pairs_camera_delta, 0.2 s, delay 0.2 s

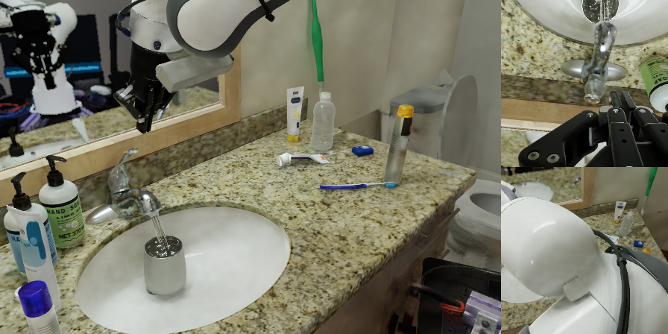R -192 -76 804, -27 74 62, -60 37 -70, 7. Camera 527, 0 -89 -45

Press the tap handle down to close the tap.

position x=-47 y=+8 z=+79 rotation rx=-1.1 ry=+1.5 rz=+0.5 grip=+1
